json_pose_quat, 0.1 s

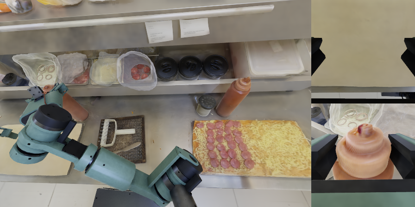R 559 191 265, 72 60 -36, 64 -77 -1, 52. L 407 457 107, 0 1 -100, 2 -100 -1, 75. Camera 290 -275 624, 52 10 -85, 7 -99 -8
{"right": {"position": [0.559, 0.191, 0.265], "rotation": [0.194, -0.776, -0.277, -0.533], "gripper": 0.052}, "left": {"position": [0.407, 0.457, 0.107], "rotation": [0.007, -1.000, -0.009, -0.001], "gripper": 0.075}}

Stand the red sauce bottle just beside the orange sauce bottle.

{"right": {"position": [0.559, 0.190, 0.267], "rotation": [0.195, -0.772, -0.279, -0.537], "gripper": 0.012}, "left": {"position": [0.409, 0.459, 0.108], "rotation": [0.008, -1.000, -0.009, -0.001]}}
